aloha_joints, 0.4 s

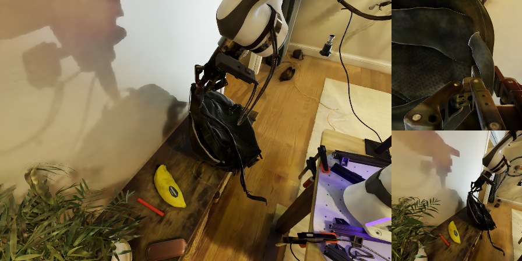R joints -12 9 3 -128 51 151 1, 613 -63 357, 42 31 -85, 69 50 52, 19. Camera 369 430 782, 31 -58 -76, -88 -47 0
[-0.217, 0.148, 0.046, -2.234, 0.897, 2.630, 0.023, 0.21]

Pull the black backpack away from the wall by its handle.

[-0.242, 0.067, 0.038, -2.319, 0.916, 2.564, -0.114, 0.00]
